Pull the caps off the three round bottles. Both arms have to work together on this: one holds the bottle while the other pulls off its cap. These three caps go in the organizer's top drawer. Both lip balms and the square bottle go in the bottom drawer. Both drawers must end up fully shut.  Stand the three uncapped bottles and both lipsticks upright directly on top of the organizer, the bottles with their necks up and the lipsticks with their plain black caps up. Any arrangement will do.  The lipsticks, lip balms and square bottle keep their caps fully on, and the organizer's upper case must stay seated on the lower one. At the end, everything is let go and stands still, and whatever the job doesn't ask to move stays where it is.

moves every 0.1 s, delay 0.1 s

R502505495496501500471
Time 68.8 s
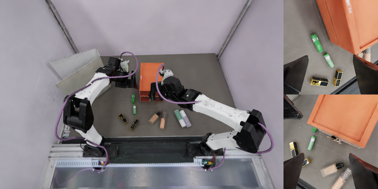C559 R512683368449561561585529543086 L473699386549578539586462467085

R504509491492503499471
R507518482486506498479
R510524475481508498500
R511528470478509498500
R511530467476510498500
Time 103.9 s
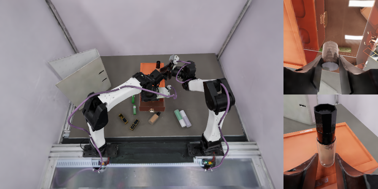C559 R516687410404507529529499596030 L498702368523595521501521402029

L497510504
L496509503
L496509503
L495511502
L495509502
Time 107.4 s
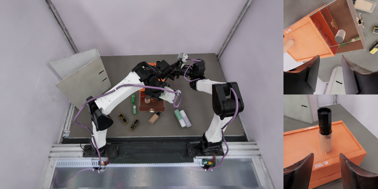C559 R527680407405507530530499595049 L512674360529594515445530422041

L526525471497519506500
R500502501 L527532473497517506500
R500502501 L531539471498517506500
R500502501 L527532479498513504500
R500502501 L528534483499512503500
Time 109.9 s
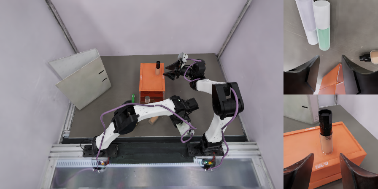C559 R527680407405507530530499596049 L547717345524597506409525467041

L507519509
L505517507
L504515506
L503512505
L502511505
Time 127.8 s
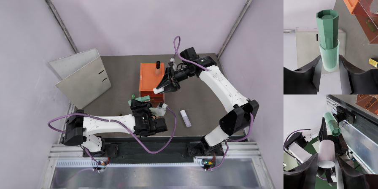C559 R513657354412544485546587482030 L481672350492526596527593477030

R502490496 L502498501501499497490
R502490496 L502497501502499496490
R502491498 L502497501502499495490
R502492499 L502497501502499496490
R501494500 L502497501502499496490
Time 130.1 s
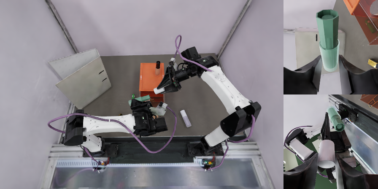C559 R513654352411542485544588484030 L481671350493525597531592478030

L486487503488508481490
R499510503501500495490 L485486506486511478490
R498518505502500491490 L490486508485513477490
R495532507504499484490 L496488512485516478490
R493542510507498478490 L502488515486519478490
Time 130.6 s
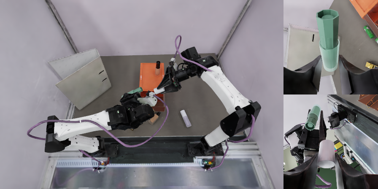C559 R513655353412545485547587483030 L472661354503532595554579471030

R488545509509496475490 L508485519487521478490
R487544509511496474490 L514480523489523476490
R493532508509498479490 L521484515492522481490
R494529507510499480490 L527478517494524480490
R493527508510500479490 L530473519496525479490
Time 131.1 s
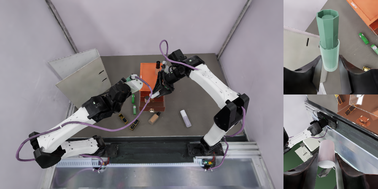C559 R508668355426565485567574492030 L465657364517541589567561459030

R492524507509499481490 L528472519497523479490
R490524507509500481490 L529469525499522478490
R492525507509501481490 L536470526499525479490
R493523508509502481490 L536470528499525479490
R492520508510502481490 L536467532501525479490
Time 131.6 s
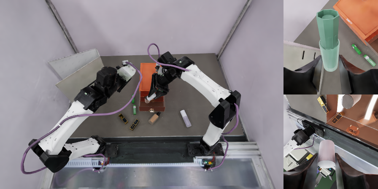C559 R504676356441581491581559501030 L465650377535542584573543448030

R493519510510504481490 L539466531502526479490
R495519510511504481490 L540464532503526478490
R498515509509504485490 L537468522504523482490
R500514509509505485490 L537470522505523482490
R500513510510506485490 L538470523505523481490
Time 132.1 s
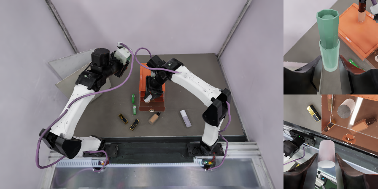C559 R500681357455589499589545506030 L471646391551538577572530437030

R498513511511507484490 L537467532505523479490
R499511509510506487490 L533471525505520482490
R501514508508505489490 L535476523504521483490
R504516508507505491490 L537478521505522483490
R504519508506505491490 L539476528506523481490
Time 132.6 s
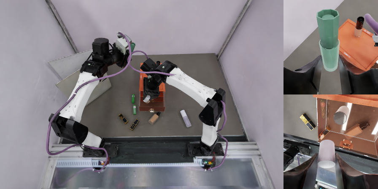C559 R499683359465593509594535505030 L477644405565531570568519429030

R502519506505504492490 L533479521505520484490
R502516504504503494490 L533488519505520485490
R501513504503502495490 L535491516505520485490
R502512504503502495490 L537492520506521483490
R502510504503501495490 L531491514506519486490
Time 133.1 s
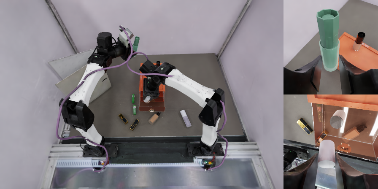C559 R499686359468594511595532504030 L485647418575522562562509422030

R502509503503501496490 L529498510506518486490
R501509502502501496490 L529501506506518487490
R501507501501501497490 L532505507507519486490
R500504501 L527509502505518489490
R500509501 L526522499503517490490
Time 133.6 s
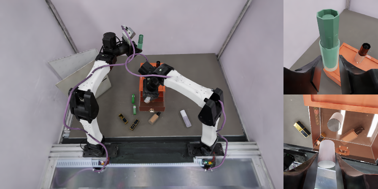C559 R499688360471595514596528504030 L492654428582512556556504417030

R500515500 L525527494503517491490
R500521499 L526528494504517490490
R499514500 L523521492504516492490
R497511502501500503490 L523524489504516492490
R496510503502500504490 L523525485504517492490
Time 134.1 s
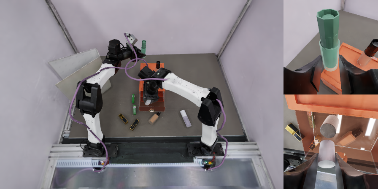C559 R500696359474596512597526503030 L496666431586508551551499414030

R497514502502500503490 L525529484505517492490
R498509502502500503490 L522525483504516493490
R497505503502500504490 L519525482503515495490
R497502504502500504490 L517518480504514495490
R498502503502500503490 L516514480505513495490
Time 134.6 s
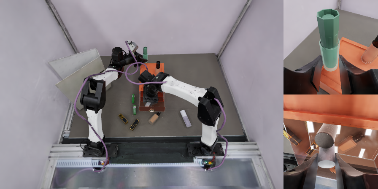C559 R500704359474596513597526503030 L499680432588503547547496412030

R498499502502500503490 L516512480504513496490
R499496502501500503490 L515509480503512497490
R499494502 L514503480503512498490
R499493501 L513499479503512498490
R500493501 L513498479503512498490
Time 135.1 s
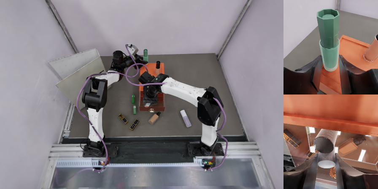C559 R500705360474596513596526503030 L500683433589500546546497411030

R500493501 L513505479502512499490
R500494501 L513510479502511499490
R500494500 L512513481501511499490
R500494500 L511513484501509499490
R500494499 L509513485500509499490
